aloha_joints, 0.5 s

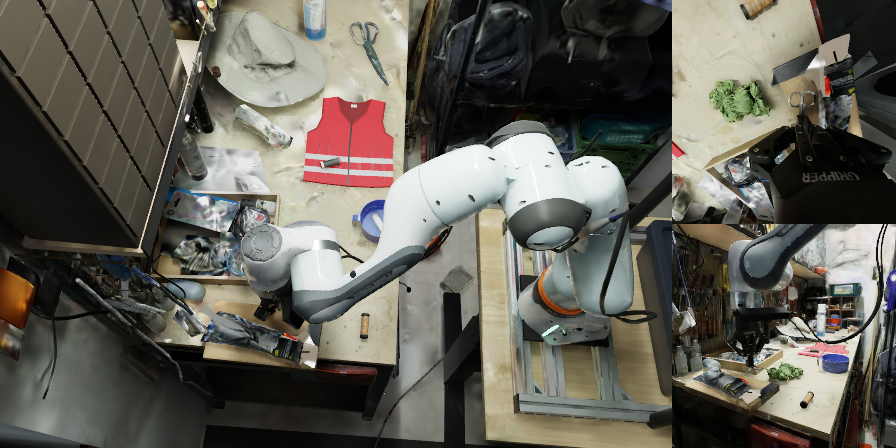R joints 0 24 11 -104 -8 129 39, 643 98 78, 2 -2 -100, 43 90 -1, 8. Camera 475 493 1265, 4 -46 -89, -100 -9 0
[-0.008, 0.412, 0.185, -1.808, -0.147, 2.254, 0.687, 0.09]

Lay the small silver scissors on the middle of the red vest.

[-0.010, 0.412, 0.188, -1.802, -0.140, 2.243, 0.675, 0.00]
